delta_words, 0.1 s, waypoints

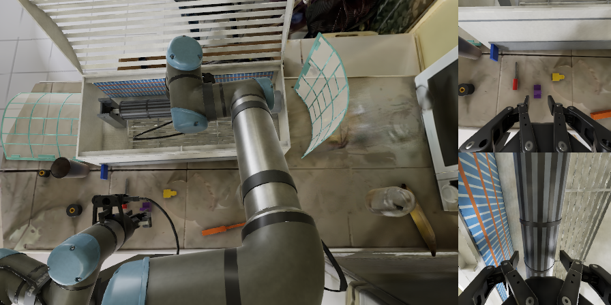R -200 767 315, -26 96 -1, 5 0 -100, 87. L -305 764 -18, -1 97 26, 100 0 5, 45. Camera 852, -5 98 21, 100 5 0

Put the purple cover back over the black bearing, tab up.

R right 0 open 1 L left 2 down 14 away 4 tipaway 0 open 1
